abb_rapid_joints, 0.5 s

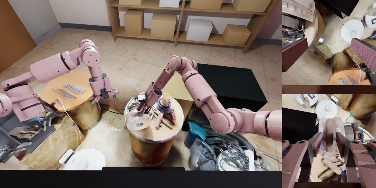R joints -44 113 107 -53 6 91 -83, 459 18 168, -8 42 -90, 98 18 0, 31. L joints -142 -89 140 -73 -48 99 85, 490 190 190, -6 -4 -100, -50 87 0, 81. Torso joints 18. Base. Camera 62 1 778, 65 1 -76, 0 -100 -1
T_ROB_R: MoveAbsJ [-43.8,113.2,106.6,-53.2,5.8,91.1,-83.3], vmax, fine, tool0;
T_ROB_R: g_MoveTo 31.1;
T_ROB_L: MoveAbsJ [-142.3,-88.7,139.7,-73.0,-48.5,98.9,85.4], vmax, fine, tool0;
T_ROB_L: g_MoveTo 81.4;
Set_torso [18.3];
Set_base [0.0,0.0,0.0];

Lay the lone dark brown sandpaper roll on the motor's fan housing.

T_ROB_R: MoveAbsJ [-43.3,111.4,104.0,-57.1,9.2,95.8,-81.3], vmax, fine, tool0;
T_ROB_R: g_MoveTo 32.4;
T_ROB_L: g_MoveTo 81.1;
